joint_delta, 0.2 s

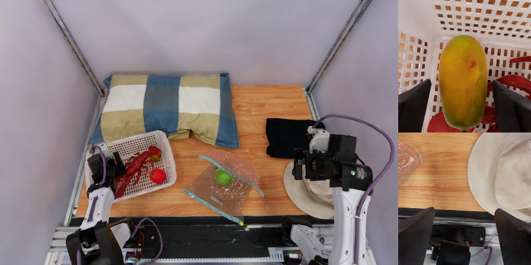R joints -12 57 73 -76 -8 -13, 188 -331 237, 52 2 -86, 5 -100 0, 74. L joints 20 64 24 -1 -2 -1, 272 415 59, 69 30 -65, 39 -92 0, 71. Camera -87 32 985, 50 0 -87, -1 -100 -1

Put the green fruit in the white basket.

R500500500500500500501 L448378571322475461520
